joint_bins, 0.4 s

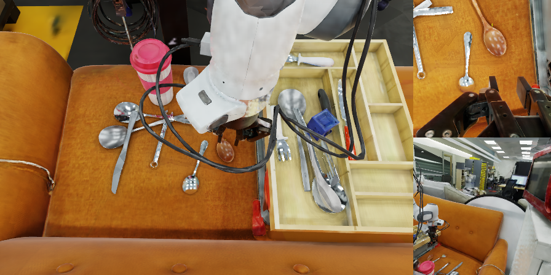R joints 24 63 -13 -105 38 159 3, 543 64 160, -6 0 -100, 40 92 -3, 28. Camera 776 -18 634, -45 7 -89, 17 99 0

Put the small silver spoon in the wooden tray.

116 150 131 146 129 132 125 83
